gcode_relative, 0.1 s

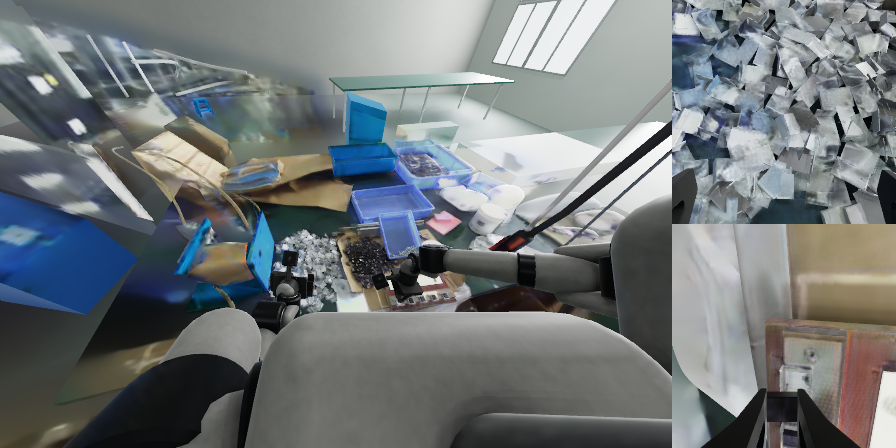R 328 -160 62, -25 5 -97, 96 12 -24, 15. L 387 191 104, 76 -7 -65, -9 -100 0, 89. Base. Camera 62 60 697, 70 0 -72, 0 -100 0

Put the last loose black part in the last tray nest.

T1 G91 G1 X-1.1 Y-1.3 Z-3.2 A-0.1 B0.1 C0.9 S10.7
